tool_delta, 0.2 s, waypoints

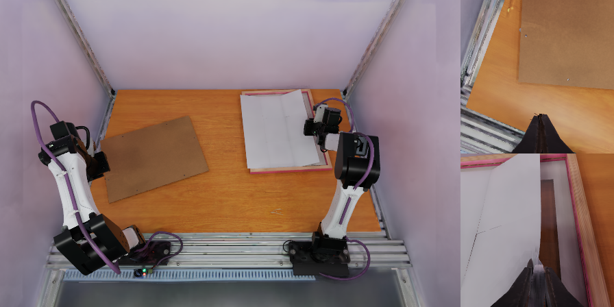R 349 907 691, -9 59 80, 100 9 5, 8. L -417 766 373, -10 97 23, 90 0 43, 0. Camera 967, 1 86 51, 100 -1 0

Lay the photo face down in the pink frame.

R498508503501500500492 L500500500500500500500
